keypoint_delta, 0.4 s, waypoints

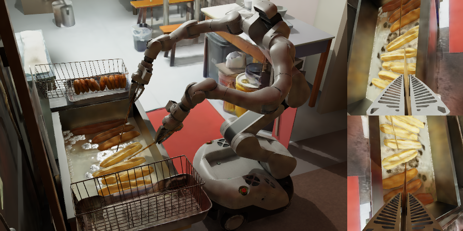R -240 1095 1754, -40 85 -35, -85 -48 -21, 12. L -77 1117 1407, -52 85 2, 78 47 40, 12. Base. Camera 1173, 0 56 83, 100 0 0

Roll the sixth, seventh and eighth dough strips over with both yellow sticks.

R501509501490494496511506501 L489506512491494496509506506 B500500500
